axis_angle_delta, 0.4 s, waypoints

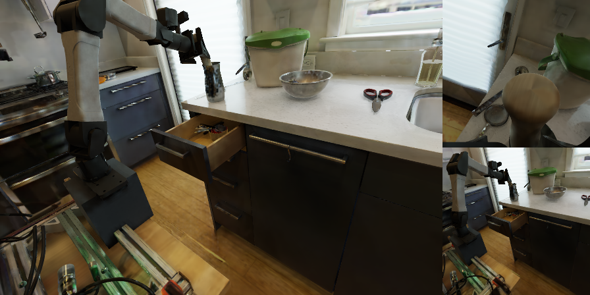R 567 146 180, 93 17 -32, 25 -94 24, 73. Camera -101 -576 314, 60 62 -50, 65 -74 -13

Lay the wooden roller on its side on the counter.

position: 1.1 -0.5 1.4; rotation: 0.34 -0.88 -0.32 2.2; gripper: 0.0
